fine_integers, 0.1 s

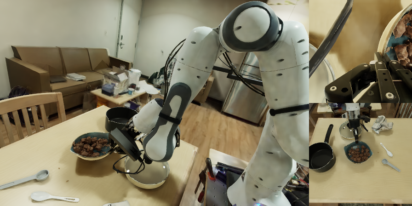R 570 41 64, 52 4 -86, 85 6 52, 5. Camera 287 525 572, 25 -88 -40, -92 -35 20
57011,4070,6389,18573,19904,5628,525

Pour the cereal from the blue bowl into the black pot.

57250,369,12429,16529,21630,6347,43
